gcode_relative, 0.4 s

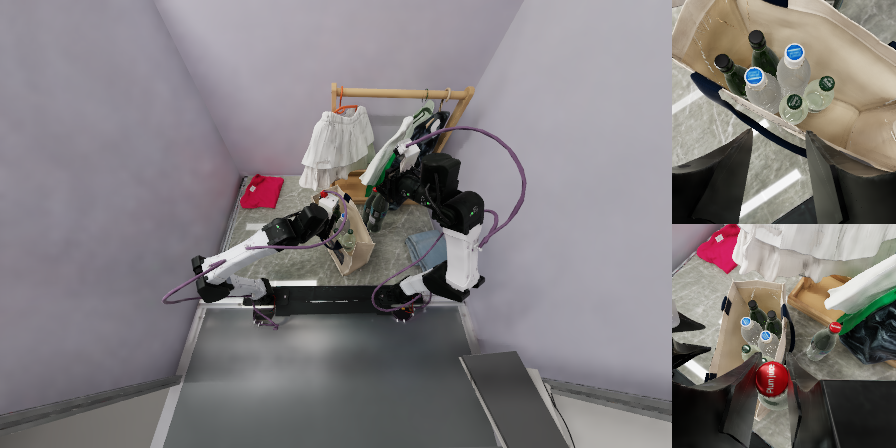R 243 -149 491, 77 52 -37, 56 -83 -1, 25. L 218 35 303, 72 -42 -55, -53 -85 -4, 50. Camera -171 11 957, 51 -2 -86, -1 -100 2

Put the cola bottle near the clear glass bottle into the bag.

T1 G91 G1 X-13.5 Y33.4 Z-1.0 A0.2 B-0.1 C8.1 S0.0
T2 G91 G1 X-17.1 Y47.4 Z1.6 A0.2 B0.7 C-4.8 S49.8
